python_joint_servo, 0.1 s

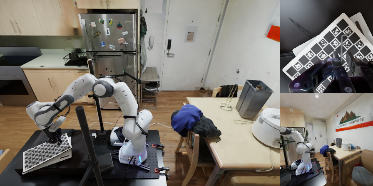R joints 143 32 39 -100 -15 109 13, 21 581 151, -10 -27 -96, -99 14 6, 21. Camera -669 11 1017, 84 -3 -54, -3 -100 0
arm.servo_j([2.488, 0.564, 0.683, -1.747, -0.257, 1.906, 0.231])
arm.gripper.move(0.021)

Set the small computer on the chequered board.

arm.servo_j([2.363, 0.384, 0.763, -1.990, -0.204, 1.996, 0.116])
arm.gripper.move(0.012)
